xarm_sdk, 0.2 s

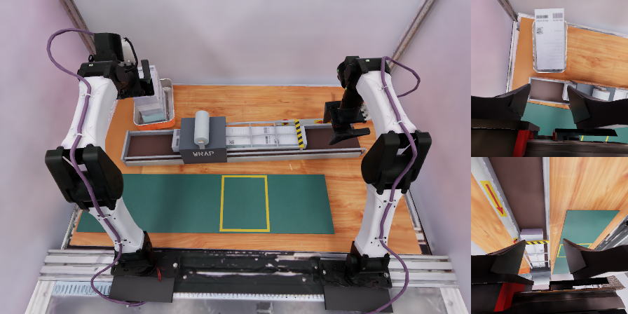R 411 -255 148, -1 -10 -99, -100 -8 2, 85. L 474 371 237, 67 13 -73, 19 -98 0, 85. Camera -111 20 855, 50 4 -86, 5 -100 -2
right.set_servo_cartesian([410.9, -255.0, 147.7, 178.8, -5.7, -85.4])
right.set_gripper_position(842)
left.set_servo_cartesian([474.2, 370.9, 236.9, 179.8, -43.1, 11.1])
left.set_gripper_position(841)

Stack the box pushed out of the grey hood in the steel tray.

right.set_servo_cartesian([410.6, -254.9, 147.6, 178.7, -5.7, -85.4])
right.set_gripper_position(849)
left.set_servo_cartesian([475.6, 371.2, 232.8, 179.8, -42.6, 11.2])
left.set_gripper_position(850)
